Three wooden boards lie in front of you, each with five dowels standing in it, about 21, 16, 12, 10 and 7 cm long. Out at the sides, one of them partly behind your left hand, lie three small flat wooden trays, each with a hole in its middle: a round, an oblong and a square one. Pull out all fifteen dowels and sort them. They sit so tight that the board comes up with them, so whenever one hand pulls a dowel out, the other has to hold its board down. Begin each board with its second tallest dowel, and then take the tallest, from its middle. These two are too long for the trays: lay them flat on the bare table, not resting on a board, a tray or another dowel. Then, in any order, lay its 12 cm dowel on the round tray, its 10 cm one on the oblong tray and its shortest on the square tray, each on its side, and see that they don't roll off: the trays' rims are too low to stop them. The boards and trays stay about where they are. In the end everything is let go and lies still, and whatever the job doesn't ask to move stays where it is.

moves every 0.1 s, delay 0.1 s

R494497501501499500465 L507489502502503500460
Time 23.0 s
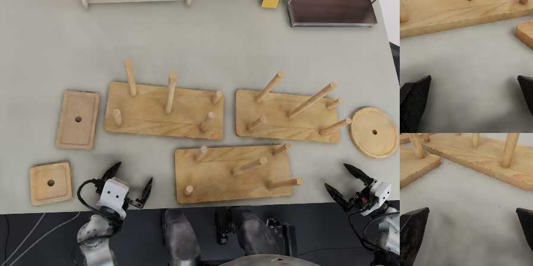C572 R620670272441526576579503561081e618643204 L490674272543541580590491457082e488646194

R489493502502498500465 L515479504504506501460
R482491501503496501479 L525470504507510501460
R478490501503495502500 L530463506510512502460
R476490500504495502500 L532463505511512502472
R483492500503496501500 L523473504508509501489
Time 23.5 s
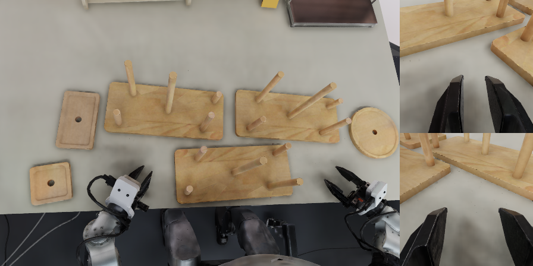C572 R614667272437523574577501564047e618643202 L498668272552539576584493447013e487645194

R482494499503496502500 L524475502508509501500
R479495497502495502500 L529474501508510501500
R474495496503494503500 L537470501510512501500
R481496497502495502500 L527477501508509501500
R481496496503495502500 L528478499508509501500
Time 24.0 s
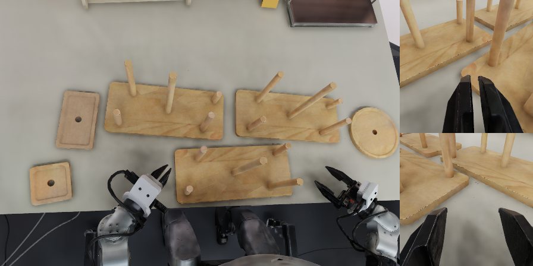C572 R605665271432519571572501569047e616644200 L510659272562533571576498435005e486645194

R479496494503495502500 L532478497509510501500
R474495492503494502500 L540475495510513501500
R481496495502495501500 L528481496508509501500
R481497494503495502500 L529488494506509502500
R480498493503495503500 L534492493506509502500
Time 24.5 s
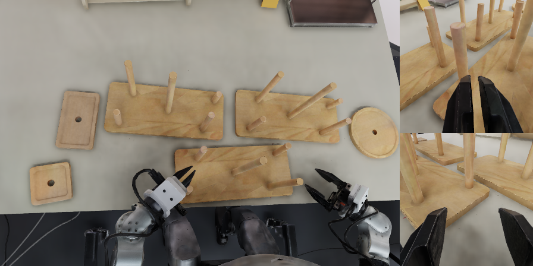C572 R597664269427515567567500574047e614645197 L522653270571529564567502425005e486645196

R479497492503494502500 L537493492506510502500
R478497491503494502500 L537498490505510502500
R477497490503493502500 L538503487503509503500
R476498489503493503500 L541506486503509503500
R483498492502495502500 L529502490503507502500
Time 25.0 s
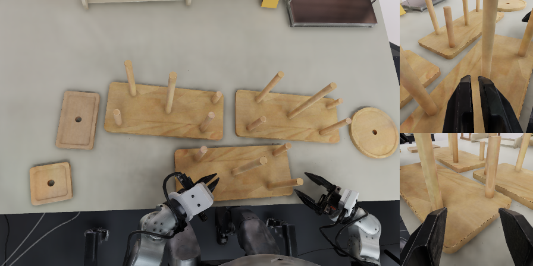C572 R589663266422509562562500579047e611646196 L537655266578531555556506418005e487647198

R484499492502496502500 L525506492502506502500e498502508
R483499493502495502500 L523509494501504502500e499502509
R482498493502495502500 L523511494500504502500
R485498493502495502500 L520509495500503502500
R487498494502496502500 L516507496501503502500
